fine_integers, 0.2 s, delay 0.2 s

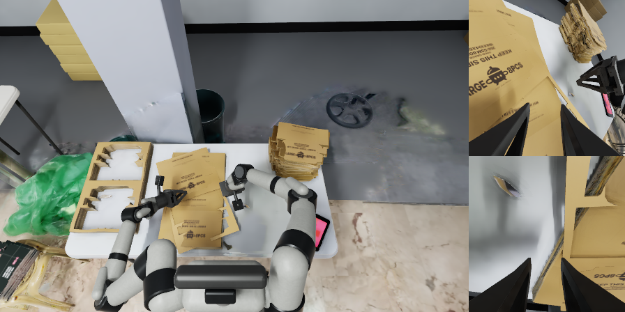R 453 -9 101, 18 5 -98, -29 96 0, 33. L 429 210 147, 55 -74 -39, -39 -64 66, 34. Camera -81 -35 1260, 53 1 -85, -1 -100 -1
45338,-871,10142,-4332,29239,365,3251,42883,21015,14741,20861,-1317,8892,3432

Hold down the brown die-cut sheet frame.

46541,1826,10201,-5003,28991,454,3144,42540,23658,14391,20321,597,9513,3474
